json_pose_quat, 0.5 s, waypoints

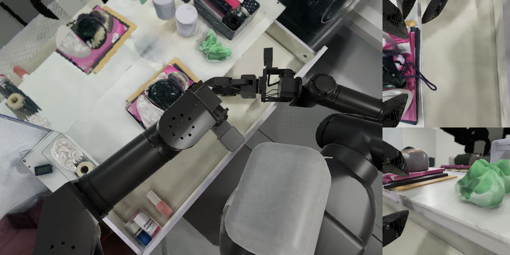R 368 -205 -3, 77 54 -33, -27 -19 -94, 60. L 341 -83 67, 18 -2 -98, 8 100 -1, 92. Camera 227 43 792, 11 -13 -99, -75 -66 0
{"right": {"position": [0.368, -0.205, -0.003], "rotation": [0.514, -0.722, 0.379, -0.267], "gripper": 0.060}, "left": {"position": [0.341, -0.083, 0.067], "rotation": [0.088, 0.040, 0.995, -0.007], "gripper": 0.092}}

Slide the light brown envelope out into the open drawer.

{"right": {"position": [0.376, -0.205, -0.009], "rotation": [0.515, -0.721, 0.376, -0.270]}, "left": {"rotation": [0.088, 0.039, 0.995, -0.007]}}
